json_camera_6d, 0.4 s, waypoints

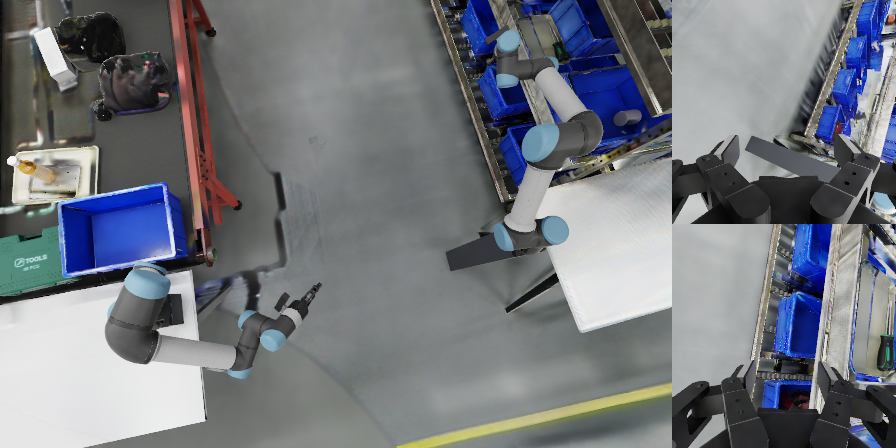R 740 -751 1512, 33 -24 91, 81 -41 -41, 56. L -82 267 1351, 48 -45 75, 40 -65 -64, 85. Camera 1650, 0 -21 -98
{"right": {"position": [0.740, -0.751, 1.512], "rotation": [-0.476, -0.877, -0.060, 0.814, -0.414, -0.408], "gripper": 0.056}, "left": {"position": [-0.082, 0.267, 1.351], "rotation": [-0.780, -0.612, 0.131, 0.403, -0.651, -0.643], "gripper": 0.085}}

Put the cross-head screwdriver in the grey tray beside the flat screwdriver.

{"done": true}
